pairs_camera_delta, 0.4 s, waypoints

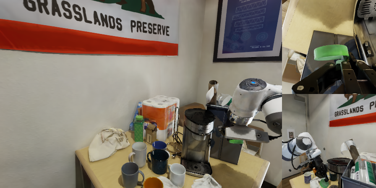R 438 219 677, 19 74 65, -94 -5 33, 4. Camera 600, 0 -98 -22

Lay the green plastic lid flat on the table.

position x=+24 y=+141 z=+8 rotation rx=+3.7 ry=+5.9 rz=+1.0 grip=-3
